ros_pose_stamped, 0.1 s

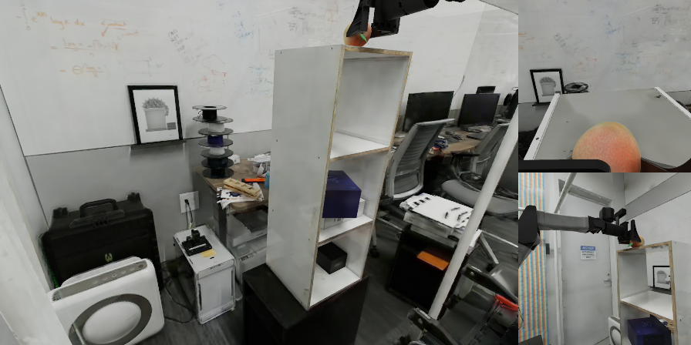R 629 -89 334, 99 -13 -9, -13 -99 0, 68. Camera 88 553 239, 79 -48 -38, -51 -86 3
pose: {position: {x: 0.6288, y: -0.0887, z: 0.3343}, orientation: {x: 0.735, y: -0.047, z: 0.675, w: 0.042}}
gripper: {position: 0.0679}

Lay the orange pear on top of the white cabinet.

pose: {position: {x: 0.6297, y: -0.0893, z: 0.3313}, orientation: {x: 0.736, y: -0.052, z: 0.674, w: 0.045}}
gripper: {position: 0.0627}
